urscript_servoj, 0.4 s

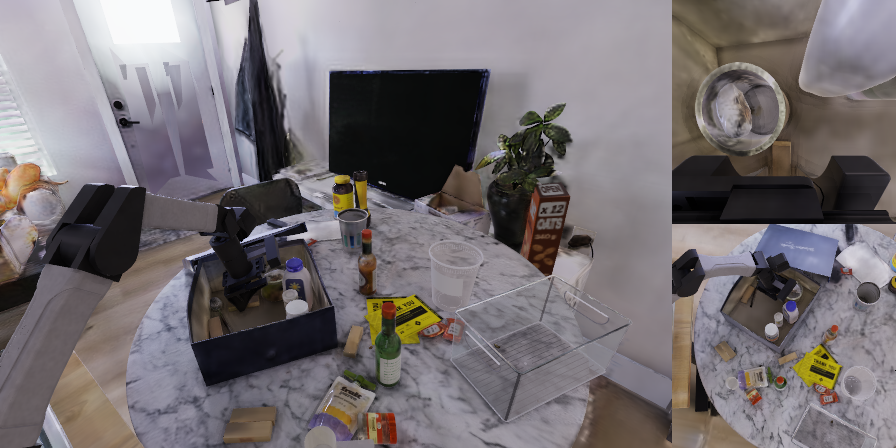R joints 21 142 111 -47 9 58, 461 191 21, 25 -7 -97, -60 -79 -10, 44. Camera 131 -427 554, 67 58 -45, 63 -78 -6
servoj([0.3707, 2.4758, 1.9445, -0.8268, 0.1552, 1.0123])
rq_move(105)

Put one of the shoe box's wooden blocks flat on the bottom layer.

rq_move(255)
